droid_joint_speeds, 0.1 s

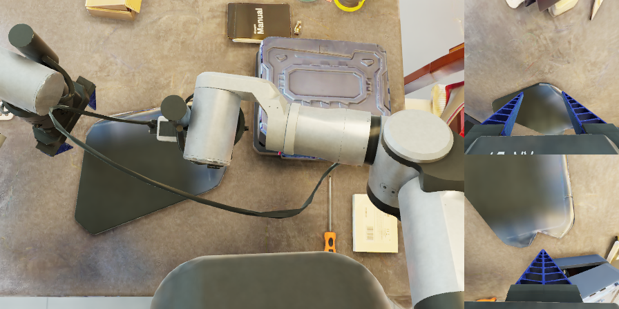R joints -71 -20 72 -82 -56 81 -95, 358 7 57, 10 5 -99, 99 -11 10, 0. L joints -40 48 -31 -82 58 89 4, 391 279 59, 0 0 -100, 86 -52 0, 85. Camera 162 -5 1007, 17 -1 -99, -5 -100 0

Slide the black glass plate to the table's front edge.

[0.03, 0.13, 0.08, 0.24, 0.06, -0.15, -0.06, 1.00, 0.01, -0.10, -0.10, 0.20, -0.08, -0.17, 0.13, 0.17]
